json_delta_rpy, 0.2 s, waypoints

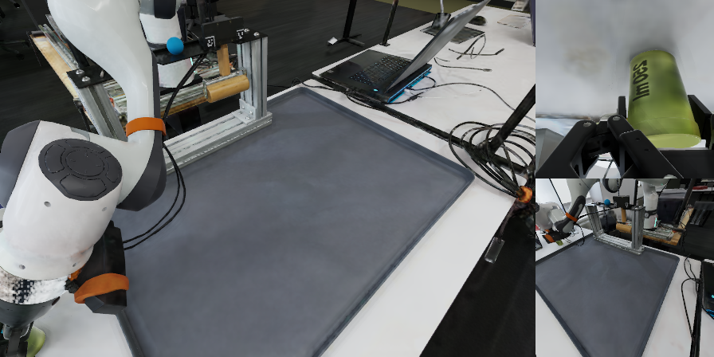R 603 -579 47, -18 -60 -78, 96 -29 0, 57. Camera 920 -361 487, -52 47 -72, 66 75 1

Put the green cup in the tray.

{"arm": {"position": {"x": 1.3, "y": 4.1, "z": 1.7}, "rotation": {"roll": 0.9, "pitch": -0.2, "yaw": 0.5}, "grip": 0.19}}
